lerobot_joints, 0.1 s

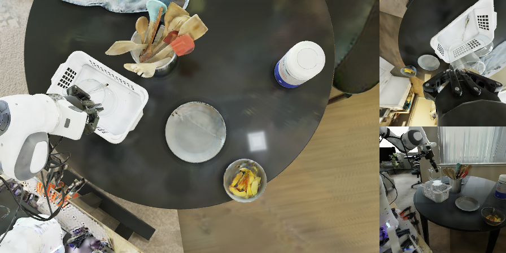R joints 1 -28 6 -152 -17 142 52, 459 24 281, 33 -20 -93, 52 86 0, 8. Camera 506 -248 1385, 5 4 -100, 57 -82 0
{"j1.pos": 1.2, "j2.pos": -27.6, "j3.pos": 6.5, "j4.pos": -151.8, "j5.pos": -17.1, "j6.pos": 141.8, "j7.pos": 51.9, "grip.pos": 9}

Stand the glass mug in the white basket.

{"j1.pos": 0.7, "j2.pos": -25.8, "j3.pos": 6.4, "j4.pos": -152.2, "j5.pos": -17.9, "j6.pos": 143.9, "j7.pos": 52.4, "grip.pos": 0}
